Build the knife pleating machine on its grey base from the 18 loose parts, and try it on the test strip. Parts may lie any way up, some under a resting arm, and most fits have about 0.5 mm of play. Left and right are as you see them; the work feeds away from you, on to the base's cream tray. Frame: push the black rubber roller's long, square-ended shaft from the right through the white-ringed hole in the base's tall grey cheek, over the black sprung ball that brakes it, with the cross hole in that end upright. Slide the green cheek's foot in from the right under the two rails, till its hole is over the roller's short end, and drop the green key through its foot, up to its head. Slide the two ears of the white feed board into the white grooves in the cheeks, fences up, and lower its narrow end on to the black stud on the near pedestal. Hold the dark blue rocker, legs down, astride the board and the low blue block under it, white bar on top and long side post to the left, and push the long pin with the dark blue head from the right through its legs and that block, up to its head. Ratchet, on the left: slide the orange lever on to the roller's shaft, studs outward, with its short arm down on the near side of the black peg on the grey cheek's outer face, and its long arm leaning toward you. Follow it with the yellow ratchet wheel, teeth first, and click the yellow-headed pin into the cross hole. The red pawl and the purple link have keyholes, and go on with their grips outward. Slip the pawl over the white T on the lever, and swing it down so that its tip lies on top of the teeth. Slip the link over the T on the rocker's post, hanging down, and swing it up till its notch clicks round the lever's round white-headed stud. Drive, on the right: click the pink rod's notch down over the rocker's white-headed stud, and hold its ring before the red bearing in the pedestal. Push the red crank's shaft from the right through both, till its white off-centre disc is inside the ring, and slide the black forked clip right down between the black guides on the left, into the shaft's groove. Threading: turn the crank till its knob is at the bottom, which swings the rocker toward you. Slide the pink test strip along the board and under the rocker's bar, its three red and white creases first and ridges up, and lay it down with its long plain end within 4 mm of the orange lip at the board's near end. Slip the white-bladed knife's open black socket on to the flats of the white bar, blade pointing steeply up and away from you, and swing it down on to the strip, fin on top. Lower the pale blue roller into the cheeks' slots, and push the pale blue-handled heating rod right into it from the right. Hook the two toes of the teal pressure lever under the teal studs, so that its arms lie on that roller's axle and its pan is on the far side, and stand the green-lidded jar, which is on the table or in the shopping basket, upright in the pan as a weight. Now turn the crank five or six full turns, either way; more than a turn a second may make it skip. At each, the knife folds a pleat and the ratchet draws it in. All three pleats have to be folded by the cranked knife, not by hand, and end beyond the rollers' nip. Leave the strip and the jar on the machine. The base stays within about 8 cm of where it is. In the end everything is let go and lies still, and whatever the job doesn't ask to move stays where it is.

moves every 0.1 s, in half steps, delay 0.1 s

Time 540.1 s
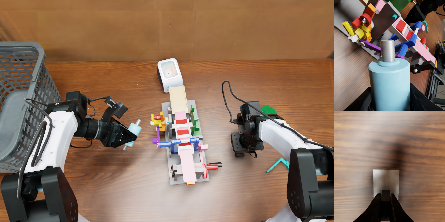C560 R564713331500600507600499502010 L468672328580559508550441437038

L505502490489494489490
L504504496491496490490
L502504498491496490490
L502506500494496492490
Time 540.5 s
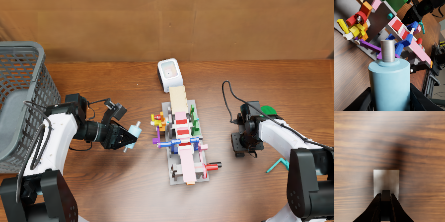C560 R564713331500600507600499502010 L468672327581558508549439438038

L502506500494496492490
L502508500494496492490
L500506502494498492490
L500506502494498494490
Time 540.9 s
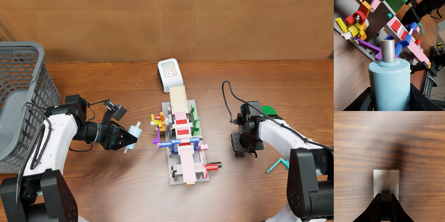C560 R564713331500600507600499502010 L468672327583556508549437440038

L500506504
L500508502
L500508502
L498506502
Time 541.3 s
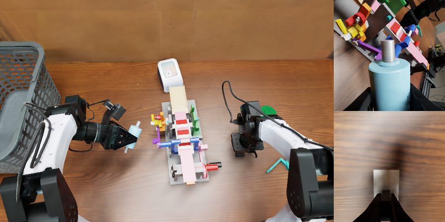C560 R564713331500600507600499502010 L468672327583554508548435441038

L500504502
hold
hold
hold
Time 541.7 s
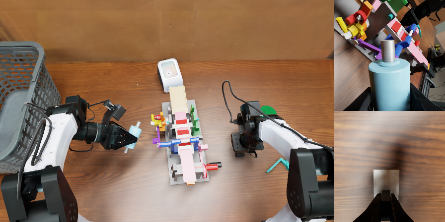C560 R564713331500600507600499502010 L468672327584554508548435441038

R500482500500500500490
R500464500500500500490
R500446502502500500491
R499432514506500500491
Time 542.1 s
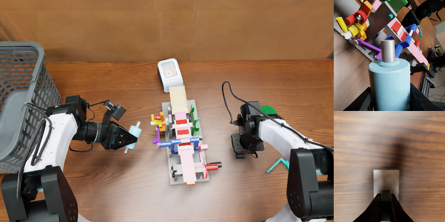C560 R565712328501600501600499502010 L468672327584554508548435441038

R483402549526494495491
R464382578541488488491
R450366583549486483491
R450360577551488481491
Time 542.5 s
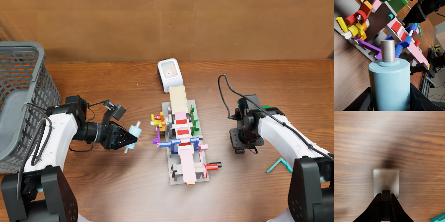C560 R559700335504599514599495510010 L468672327584554508548435441038

R453358563551492481491
R455356556551496483491
R450354547553498487491
R448352543556498491491
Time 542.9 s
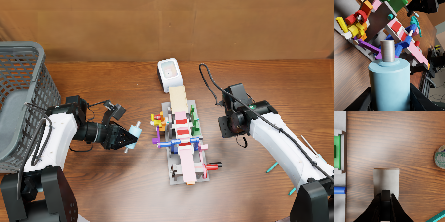C560 R549683343509593536598485516010 L468672327584554508548435441038

R444360535558498495491
R440366533560500497491
R437384523558502501491
R437396517558504505491
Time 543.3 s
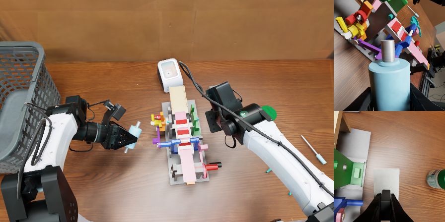C560 R536668347507581559596478518010 L468672327584554508548435441038

R466420510544506506491
R470446496538508506491
R462462492541508510491
R443478479547506514491
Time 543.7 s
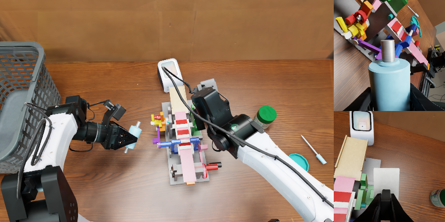C560 R524660349501565576597480515010 L468672327584554508548435441038

R448488469547506518491
R462496456543508520491
R471500449541510524491
R492490464529512516491
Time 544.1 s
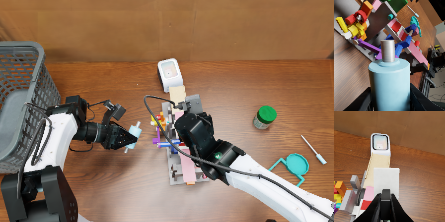C560 R511663343491544589598488515010 L468672327584554508548435441038

R504490464523512517491
R506484466525512523491
R502486458525508523491
R510496465517510515491
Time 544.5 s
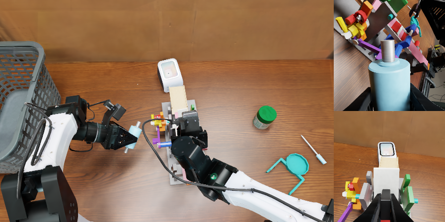C560 R508665337488533594599496514010 L468672327584554508548435441038

R517500477511510509491
R517498485508510508491
R516492491506508508491
R512492491504508508491
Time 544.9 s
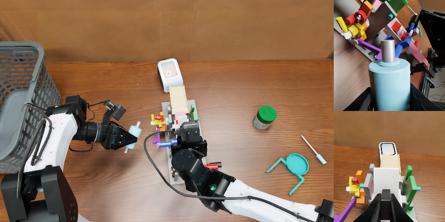C560 R509669334489530595599497512010 L468672327584554508548435441038

R512492491504506508491
R509494489506506508491
R510498491506506506491
R510496491504506506491
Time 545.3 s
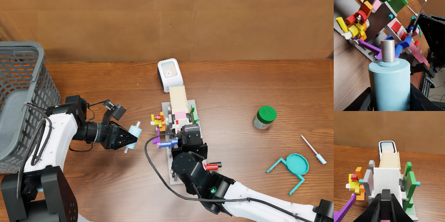C560 R509670332489530595599498512010 L468672327584554508548435441038

R510494495504506504491
R510492497504506504491
R508490500504506504491
R508490500502506504491
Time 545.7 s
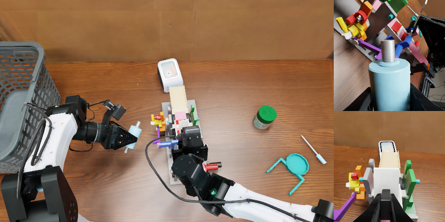C560 R509670332490529595599498512010 L468672327583554508548435441038

R508490500502506504491
R506490500504506504491
R506490500
R504492500
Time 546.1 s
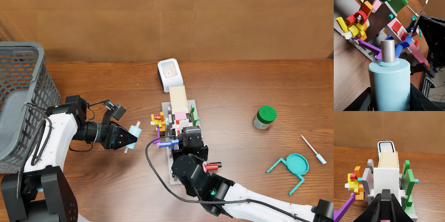C560 R510670332491529595600498510010 L468672327583555508548435441038

R504492500
R502494500
R500494500
R500496498
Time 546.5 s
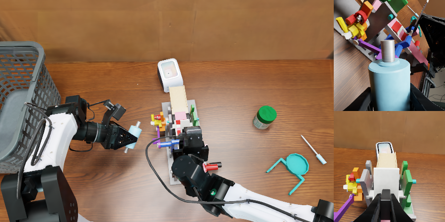C560 R510670332492528596600499509010 L468672327583555508548435441038

R500496498
hold
hold
hold
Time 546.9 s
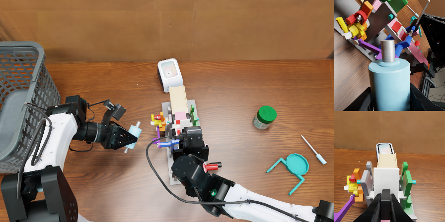C560 R510669332492528596600499509010 L468672327583555508548435441038

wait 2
R500504496
R500508494
R500512492
R500512492
R500510494
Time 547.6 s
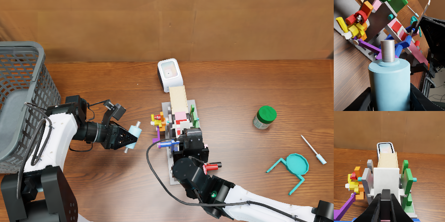C560 R510670330491527596600500509010 L468672327583555508548435441038

R500508498
R502506500
R500506502
R500506502
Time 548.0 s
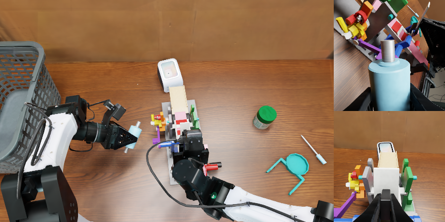C560 R510670330491527596600500509010 L468672327583555508548435441038

R500506502
R500506502
R500506500
R500506500
R500506500
R500506500
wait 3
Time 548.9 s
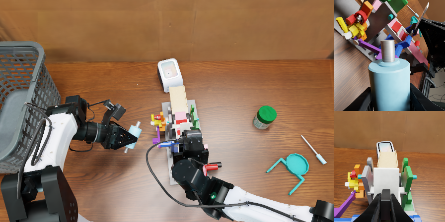C560 R510671330492527596600500509010 L468672327583555508548435441038

hold
R502502502
R504506504
R504506504
R502504504
R502500504
R502500504
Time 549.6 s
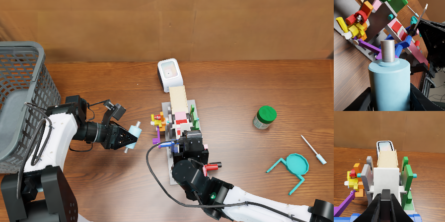C560 R510672330491527596600500509010 L468672327583555508548435441038

R502500504
R502500504
hold
R498504498498498500491
R498510496
R498514494498498498491
R500516492
R500516492498498498491
R502518492
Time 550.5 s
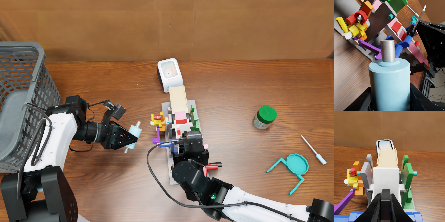C560 R510673330491528596600500509010 L468672327583555508548435441038

R501522490496498496491
R501528488494498494491
R501530488494496494491
R499528488496498496491
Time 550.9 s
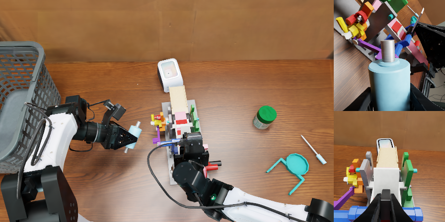C560 R511675329491529595599499510010 L468672327583555508548435441038

R499520490
R502520492
R502520492496498496491
R502520492496498496491
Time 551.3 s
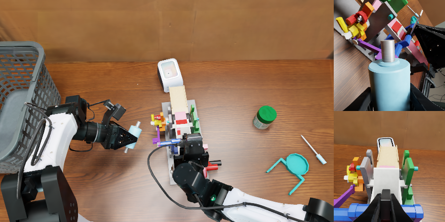C560 R511675329490528595599500510010 L468672327583555508548435441038

R502520492496498494491
R502520492496498494491
R502518492496498494491
R500518494496498496491
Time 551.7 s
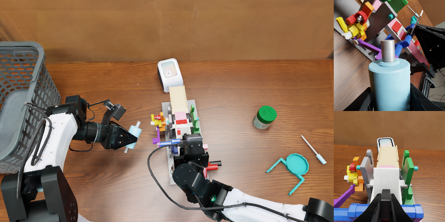C560 R511675328491528596600499510010 L468672327583555508548435441038

R500518494496498496491
R500518494496498496491
R500518496496498496491
R500518496496498496491
